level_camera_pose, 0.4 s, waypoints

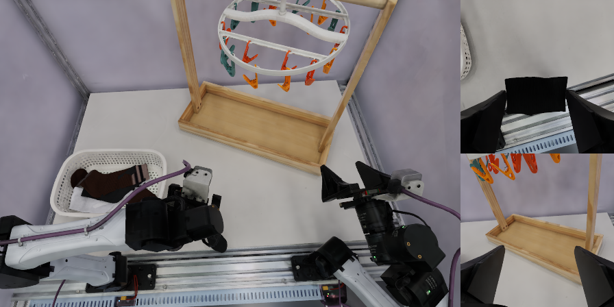R 242 538 290, -18 -18 97, 96 17 21, 86. L -97 683 240, 17 72 68, 97 2 -26, 72. Camera 888, -2 85 52, 100 2 0
R560634323482482597596517521086 L476671310517572568597502474072

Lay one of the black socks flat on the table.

L484695341512588546597501474067
